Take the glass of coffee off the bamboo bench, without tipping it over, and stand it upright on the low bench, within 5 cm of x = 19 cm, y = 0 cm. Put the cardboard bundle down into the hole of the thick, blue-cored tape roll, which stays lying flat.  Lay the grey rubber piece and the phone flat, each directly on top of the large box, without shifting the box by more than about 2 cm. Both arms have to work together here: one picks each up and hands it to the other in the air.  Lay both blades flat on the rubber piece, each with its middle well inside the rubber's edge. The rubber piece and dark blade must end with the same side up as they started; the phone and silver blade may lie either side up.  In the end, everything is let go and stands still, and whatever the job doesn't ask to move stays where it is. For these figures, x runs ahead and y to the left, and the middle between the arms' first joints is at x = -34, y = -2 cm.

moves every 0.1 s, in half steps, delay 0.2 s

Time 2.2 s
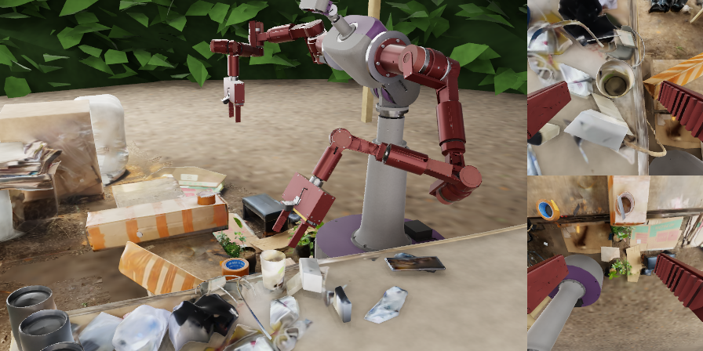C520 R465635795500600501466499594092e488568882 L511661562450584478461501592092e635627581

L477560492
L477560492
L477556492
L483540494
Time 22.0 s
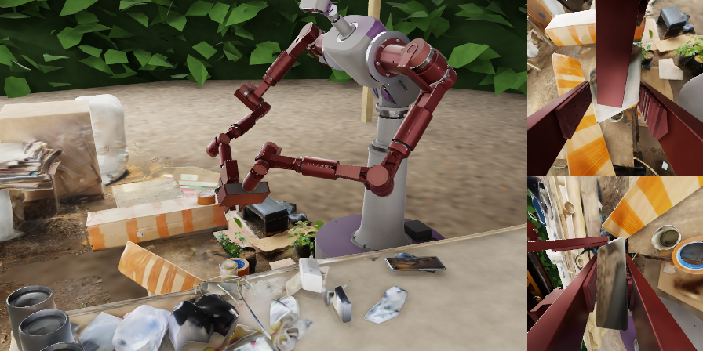C520 R468691675514567427477574563019e492625814 L469690676464573558590511542045e583635607

hold
L500500500500500500525
L502500501500500500525
L500498500499500502509
hold
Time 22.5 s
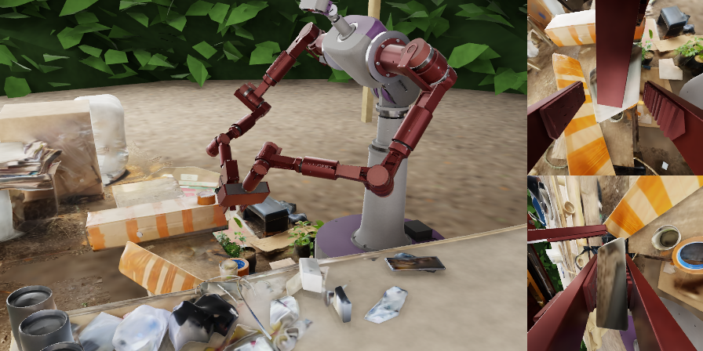C520 R468691675514567427477574563019e492625814 L469690676464573558590511542065e583635607

hold
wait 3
L507486488
L513470475
R499506504503498503500 L521454450499496497500
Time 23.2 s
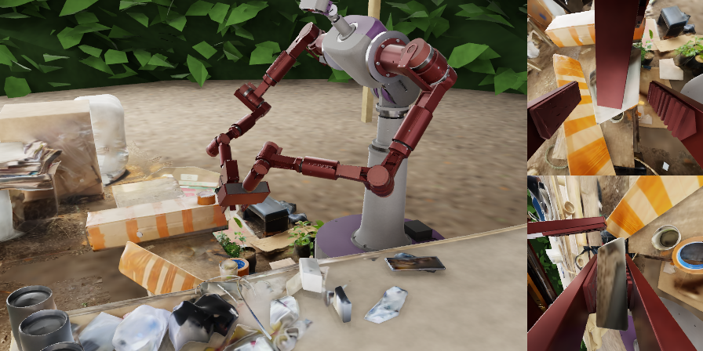C520 R468691675514567427477574563019e492625814 L469689676464573558590512542069e584635607

R499512508504496506500 L525446432499492497500
R499520515505494508500 L519456409498484495500
R498526518508492512500 L514472394496476492500
R496536522511488517500 L508480381496470492500
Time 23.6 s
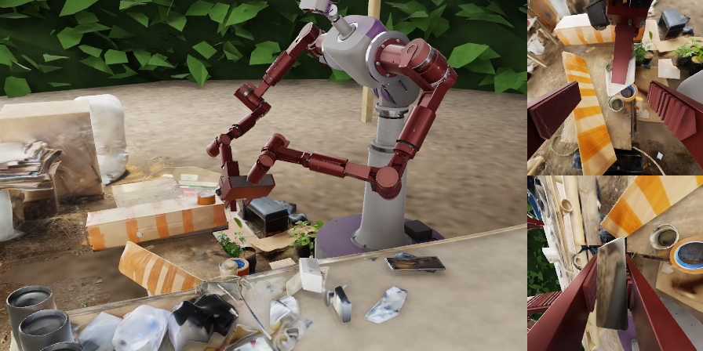C520 R469693676514568428475573564019e492624814 L473680665462574556588510546069e589633599

R497540526514486520500 L505484376496468492500
R497548531516486521500 L506484374497466490500
R496554528517484523500 L506484374497466490500
R498558527516484525500 L505486372495466490500
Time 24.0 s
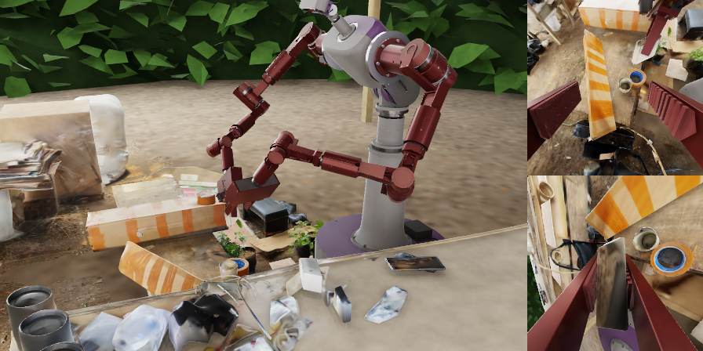C520 R468701681510576435460563567019e490623814 L475675640456577545576505565069e596631591

R499556525516484525500 L505488372495466490500
R500560523519484524500 L502492373496466492500
R499560519518484526500 L502496373496466492500
R501560513516484525500 L503500371497466490522
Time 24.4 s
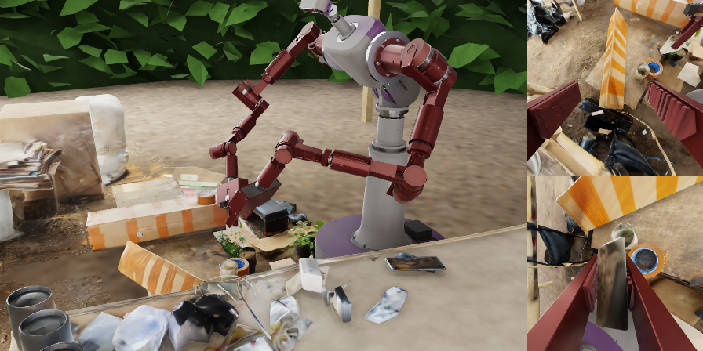C520 R468713687503585447442545568019e490622811 L476673613452582532557502582069e601627584

R504558512517484523500 L503502371497466490522
R505554508516484521500 L502506373495466490506
R505550504514486520500 L500510374495466490500
R504544501513488518500 L500508380497468490500
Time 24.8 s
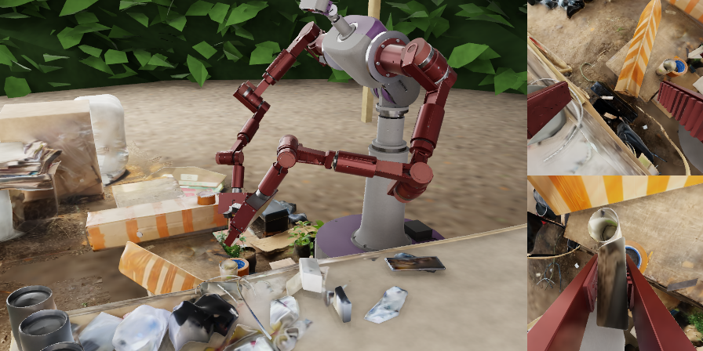C520 R469726690493590458428525565019e491622805 L476674586452586518535500594091e602624580

R506540502512490515500 L501508387496468492500
R504534501508492514500 L499512410498474495500
R504530501508492512500 L499514429498482495500
R504526501507492509500 L500528453500488496500
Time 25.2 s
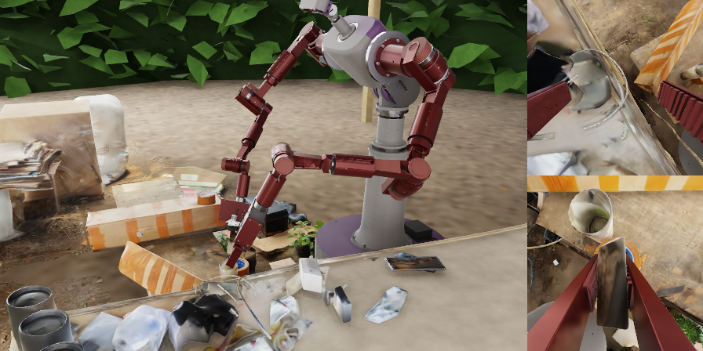C520 R468735691484592465420509560019e493623798 L477676562455589505511501599091e599620577

R504520500505494508500 L500540470499492497500
R502514501504496506500 L500538489
R502508501 L501528498
R500504500 L500514500
